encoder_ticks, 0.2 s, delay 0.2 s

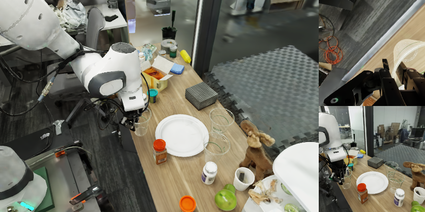R joints -11 -1 14 -151 -2 150 62, 429 29 79, 0 -1 -100, 84 55 -1, 13. Camera 251 -506 742, 34 62 -70, 88 -48 0
1928,2037,2211,334,2021,3750,2751,13

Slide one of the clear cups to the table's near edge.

1919,2037,2218,335,2033,3751,2729,14
